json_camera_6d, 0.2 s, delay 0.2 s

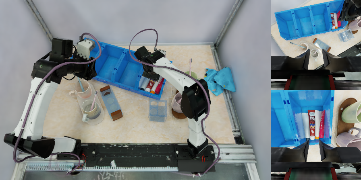R 97 -73 981, 25 1 97, 90 35 -24, 39. L -204 -86 794, 40 -20 90, 85 43 -28, 48. Camera 964, -3 -49 -87
{"right": {"position": [0.097, -0.073, 0.981], "rotation": [0.346, -0.935, -0.075, 0.905, 0.354, -0.238], "gripper": 0.039}, "left": {"position": [-0.204, -0.086, 0.794], "rotation": [0.333, -0.878, -0.344, 0.855, 0.435, -0.283], "gripper": 0.048}}

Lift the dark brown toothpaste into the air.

{"right": {"position": [0.092, -0.054, 1.029], "rotation": [0.355, -0.934, 0.027, 0.911, 0.340, -0.233], "gripper": 0.035}, "left": {"position": [-0.204, -0.086, 0.794], "rotation": [0.330, -0.878, -0.348, 0.858, 0.433, -0.278], "gripper": 0.049}}
